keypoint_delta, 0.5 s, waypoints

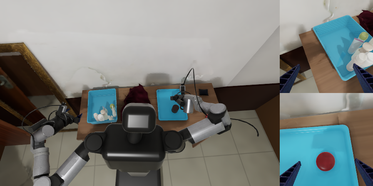R 329 1201 647, -1 75 67, 100 2 0, 103. L -455 1044 440, 29 58 76, 94 -1 -35, 103. Camera 1263, 0 87 49, 100 0 0

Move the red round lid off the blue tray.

R491507501506508497506502494
